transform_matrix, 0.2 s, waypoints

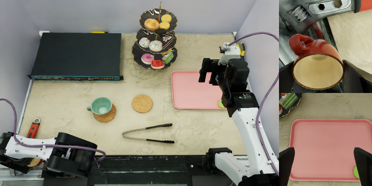R 331 -297 239, 90 -1 -44, -1 -100 0, 87. L 32 438 46, 9 23 -97, 94 -34 1, 63. Camera -147 16 954, 47 -2 -88, -2 -100 1
right matrix: 0.440 -0.011 0.898 0.331 -0.002 -1.000 -0.011 -0.297 0.898 0.003 -0.440 0.239; gripper: 0.087
left matrix: 0.329 0.940 0.091 0.032 0.911 -0.341 0.232 0.438 0.249 0.006 -0.969 0.046; gripper: 0.063

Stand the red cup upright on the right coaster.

right matrix: 0.439 -0.011 0.899 0.331 -0.002 -1.000 -0.011 -0.297 0.899 0.003 -0.439 0.239
left matrix: 0.329 0.940 0.090 0.032 0.912 -0.341 0.229 0.438 0.246 0.007 -0.969 0.076; gripper: 0.057
